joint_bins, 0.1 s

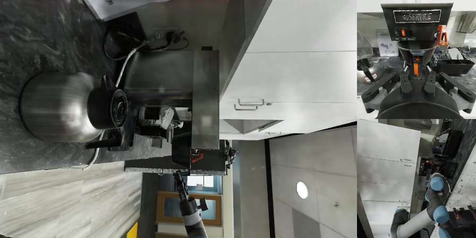R joints -239 -89 124 -119 -20 -96, 528 -167 280, 79 51 -34, 55 -84 0, 51. Camera 186 550 342, 69 -72 -9, 7 -5 100

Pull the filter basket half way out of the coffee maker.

125 126 126 140 128 120 182
